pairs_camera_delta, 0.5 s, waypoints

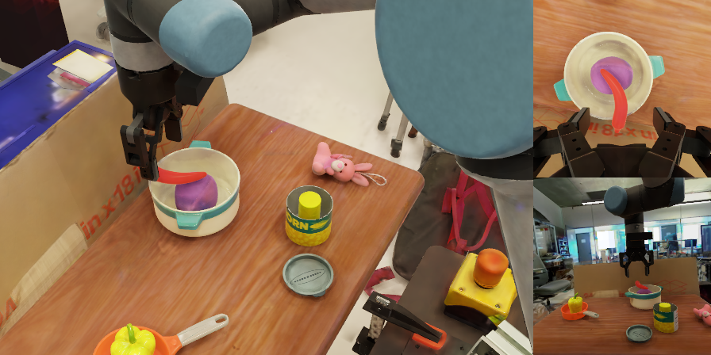R -136 -33 890, 0 71 71, -30 68 -67, 70. Camera 730, 0 -70 -72

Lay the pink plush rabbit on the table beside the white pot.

position x=-1 y=-8 z=-5 rotation rx=+0.3 ry=-0.2 rz=+0.3 grip=+1
